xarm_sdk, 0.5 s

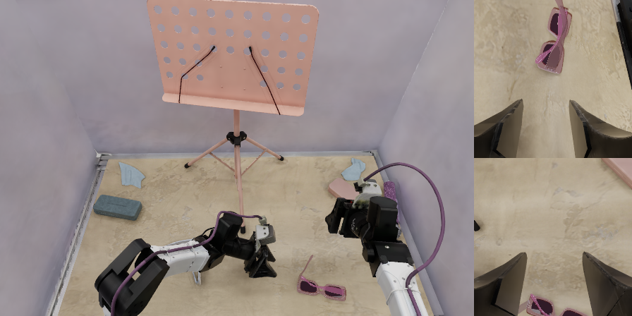R 335 -290 207, 83 16 -54, 4 -97 -23, 60. L 248 -104 92, -11 -93 -35, -96 1 27, 46. Camera -126 2 1017, 65 0 -76, -1 -100 -1
right.set_servo_cartesian([335.4, -289.5, 206.7, -156.8, -54.0, -16.6])
right.set_gripper_position(581)
left.set_servo_cartesian([248.2, -103.5, 91.9, 142.6, -63.7, -56.2])
left.set_gripper_position(446)

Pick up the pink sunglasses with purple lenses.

right.set_gripper_position(577)
left.set_servo_cartesian([245.1, -129.3, 96.7, 153.0, -73.8, -75.6])
left.set_gripper_position(383)
